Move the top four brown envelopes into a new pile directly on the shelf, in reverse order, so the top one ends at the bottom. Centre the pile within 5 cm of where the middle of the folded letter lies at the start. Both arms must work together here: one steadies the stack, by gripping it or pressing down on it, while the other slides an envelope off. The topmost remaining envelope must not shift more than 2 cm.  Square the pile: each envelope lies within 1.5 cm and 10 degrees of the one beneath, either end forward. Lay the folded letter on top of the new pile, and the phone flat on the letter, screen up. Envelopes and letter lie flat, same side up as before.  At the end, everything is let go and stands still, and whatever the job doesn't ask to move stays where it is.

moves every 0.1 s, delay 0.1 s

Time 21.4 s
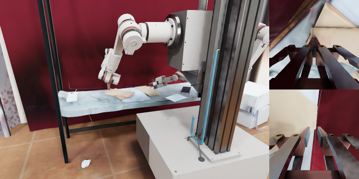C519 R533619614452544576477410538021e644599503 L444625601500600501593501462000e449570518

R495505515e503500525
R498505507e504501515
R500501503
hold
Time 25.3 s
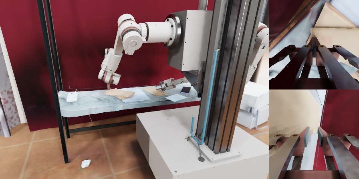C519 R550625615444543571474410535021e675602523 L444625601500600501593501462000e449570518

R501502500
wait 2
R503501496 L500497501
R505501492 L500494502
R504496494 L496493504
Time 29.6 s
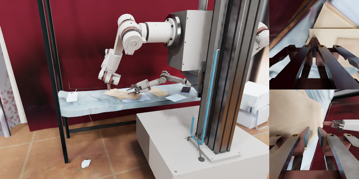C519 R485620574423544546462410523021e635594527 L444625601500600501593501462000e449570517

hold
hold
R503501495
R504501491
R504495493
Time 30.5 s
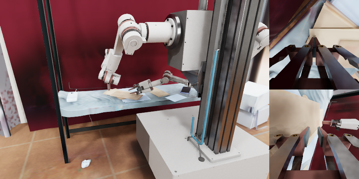C519 R491618568425542551464409523021e639596517 L444625601500600501593501462000e449570517

R531499459503513505500
R532503455503513505500
R531500455504513506500
R524507463509508509500
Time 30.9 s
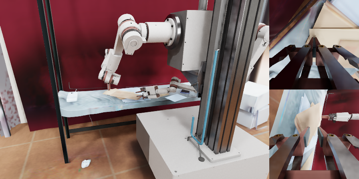C519 R505617553434533568477406523021e645598490 L444625601500600501593501462000e449570517

R516512473513503513500e517501484
R504517487514498513500e506505511
R495521498516496512500
R482513505509497506500
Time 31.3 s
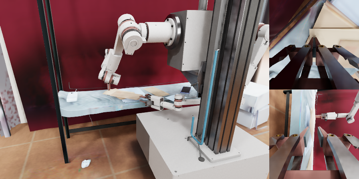C519 R510622544433506574497400506021e649597483 L444625601500600501593501462000e449570517

R474506512e470491501
R475497510e472489493
R482498507
R491501504500500500489
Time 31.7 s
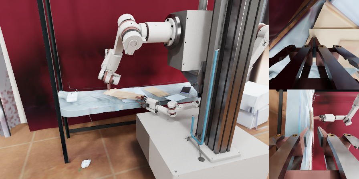C519 R502624548432500573500400500022e640596486 L444625601500600501593501462000e449570517

R497501501501500500489
R499502500500500500481e495495486
R499503500500500500488e495494483
R501504499
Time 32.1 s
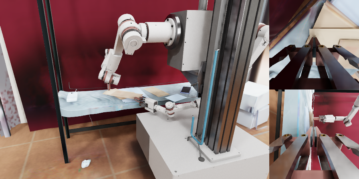C519 R500624549432499573500400499003e637594485 L444625601500600501593501462000e449570517

hold
hold
hold
R507499502
R515499503
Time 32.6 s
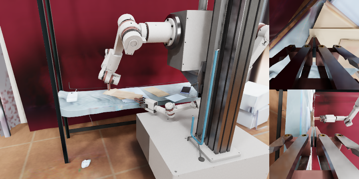C519 R500625548432499573500400499002e638594483 L444625601500600501593501462000e449570517

R528501507
R537501509
R544498515500507500499e527501479
R544494520500513500499e512495474
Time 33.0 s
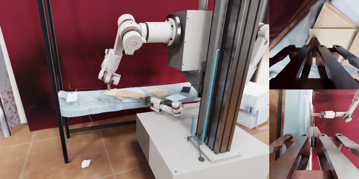C519 R512624552433499575500400499002e647596480 L444625601500600501593501462000e449570517

R545490526499521500499
R547486532499527500499
R542488531498525500499
R539492532498521500499
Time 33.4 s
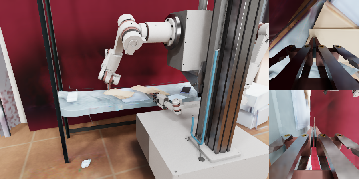C519 R533619564461500592500400500002e646593471 L444625601500600501593501462000e449570517

R535499532497515499499e495503511
R532503532496511499499e504508517
R520507522495506499499
R509512511494503499499
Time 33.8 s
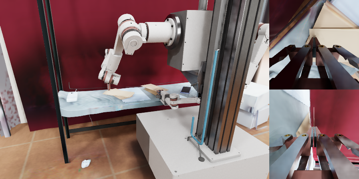C519 R547620577481506598499400506002e643592472 L444625601500600501593501462000e449570517

R504507504496502500499
R502501501e503503505
Re504504506
R498499500
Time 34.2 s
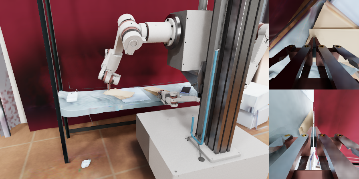C519 R549623579484511598499401511002e643592473 L444625601500600501593501462000e449570517

hold
hold
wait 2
R500501500499502500499 L500497501
R500502500498504499499 L500493503
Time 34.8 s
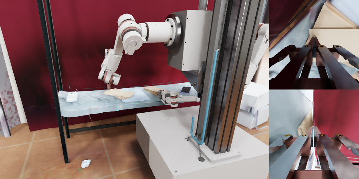C519 R549623579485511598499401511002e643592473 L444625601500600501593501462000e449570518

R499498500498502499514 L495493505
R499495500497501500512e504504507 L490495505
R501499501494501500511e506505507 L485497505
R500503501493500499500 L482500504
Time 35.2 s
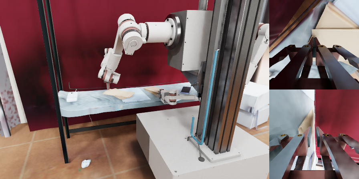C519 R549622579488516598499401516012e641592473 L441624603499600500593501462000e449568519

R503504497490500498506 L488504502
R505505495487500498505 L496507501
R511503485492501500500e512502495 L503504499
R516501476e522509502 L507501497
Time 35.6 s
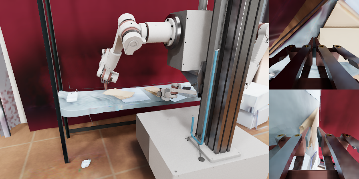C519 R551623577488530595496405530017e642591469 L437625604499600500593501462000e447567519

R510494480502500500500 L510500496
R504486485503500500500 L511500495
R484482493501497500500 L512500495
R466480500499494499500e486501514 L512501495
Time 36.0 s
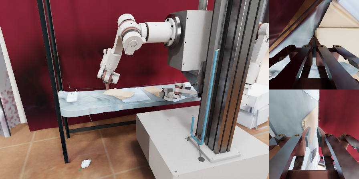C519 R553620570487529595496404528017e647592469 L441625602500600501593501463000e448569518

R450481503496490499500e478501521 L511501496
R440484504494487499500 L509501496
R439489507494486499505 L504499498
R440492510494484498505e478503537 L500498500
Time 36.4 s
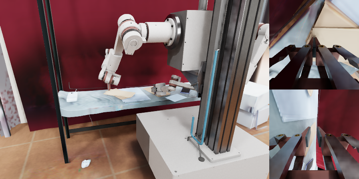C519 R531613570471535589489406533018e639592476 L444625600499600501593501463000e450571517

R441498514495480498500e488510553 L495497502
R440499519498476499500 L492497504
R443504523498475498500 L495501503
R443506525498474498500e495502588 L498505501
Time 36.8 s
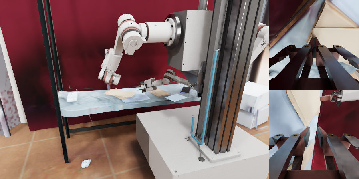C519 R503612575444542572475409533021e632593497 L444625601499600500593501462000e449570518

R443506527499473499500e495493606 L500507500
R442505527500472498500 L500507499
R452507525500479498500 L500504499
R458508522500485499500
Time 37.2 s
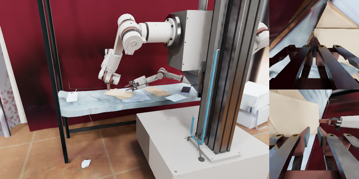C519 R478615584421544543462410522021e629589533 L443625602500600501593501462000e449570518

R471509511500493499500
R485512507
R491509500
R497507499
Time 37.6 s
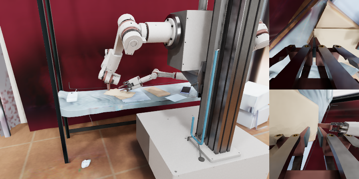C519 R468620588418545535459411517021e622580546 L443626602500600501593501462000e449570518

R500508499
R500508499e498503491
R500505500e498503491
R501504499
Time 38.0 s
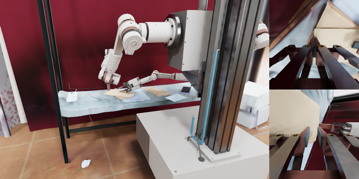C519 R467621589417544535460410517021e621580544 L443626602500600501593501462000e449570518

hold
hold
hold
R500499499 L500498501
R500495500 L500494503
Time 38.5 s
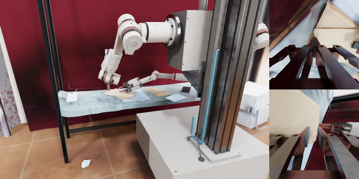C519 R467621588417544535459410517021e620580543 L443626602500600501593501462000e449570518

R500494500 L499493504
R500493500 L498491504
R500496500 L492496502
L486500501
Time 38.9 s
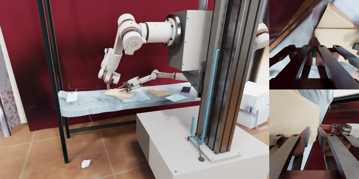C519 R467620587418545535458411517021e620580543 L442624602500600500593501462000e449569519

L490505500
L496507500
L503505498
L507501497
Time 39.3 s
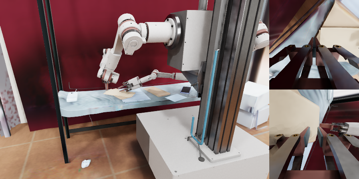C519 R467620587418545535459411517021e620580543 L439625603499600500593501462000e448568519

L510500496
L510500496
L511501496
L511501496
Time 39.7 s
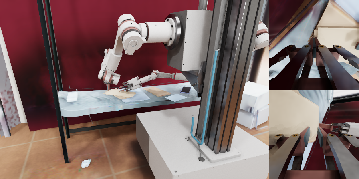C519 R467620587418545535459411517021e620580543 L443625601500600501593501463000e449570518

L510500496
L509500496
R500501500 L504499499
L499499500
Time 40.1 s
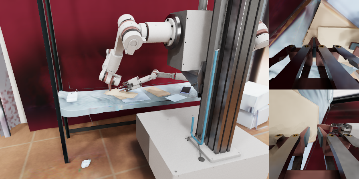C519 R467620587418545535459411517021e620580543 L446625600500600500593501463000e450572517

L494497502
L492497503
L495500503
L498504501
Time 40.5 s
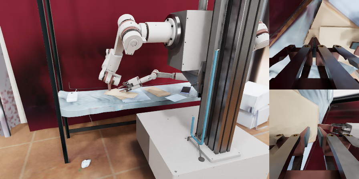C519 R467620587418545535459411517021e620580543 L445625600499600500593501462000e450571517

R500503500 L500506500
R500506500 L500507500
R500507500 L500504499
R500507500
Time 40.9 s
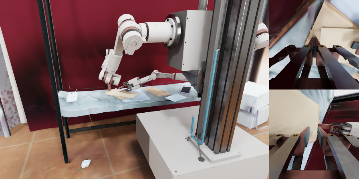C519 R467621588418544535459410517021e620580543 L445626601500600501593501462000e450571517

R500504500
R500503500
R500502499e499501495
hold
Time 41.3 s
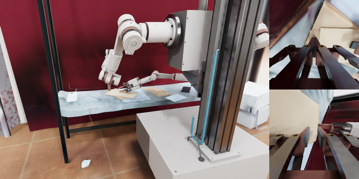C519 R467621589417544535460410517021e620580543 L445626601500600501593501462000e450571517

hold
hold
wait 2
R505502494
R510502488
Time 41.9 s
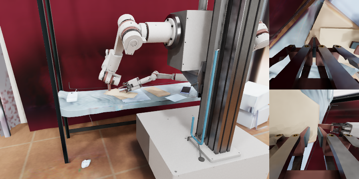C519 R467621588417544535460410517021e621581542 L445626601500600501593501462000e450571517

R513502481
R516502477
R517502476
R517502476
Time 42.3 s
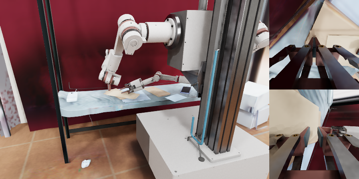C519 R472621580417544535460410516021e626586536 L445626601500600501593501462000e450571517

R514502480
R512503483
R507502492
R502502498
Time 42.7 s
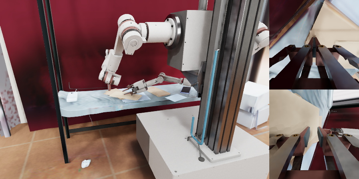C519 R477621572417543535460410517021e631591530 L445626601500600501593501462000e450571517

hold
hold
R502495499
R504489498
R517490486501506502500
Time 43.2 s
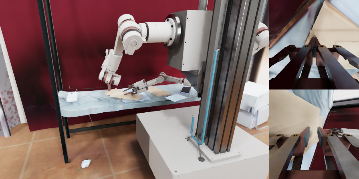C519 R478621571418545535459410517021e633592526 L445626601500600501593501462000e450571517

R529493475502512504500
R535496463502515505500
R540500460503517505500e520504408
R541500457502517506500e519493411
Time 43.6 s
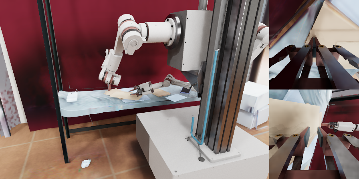C519 R492619563424538553467408520021e639596500 L445626601500600501593501462000e450571517

R540501457503517504500
R534505462505514508500
R528507468510509511500e523502485
R513516480516501513500e520519534
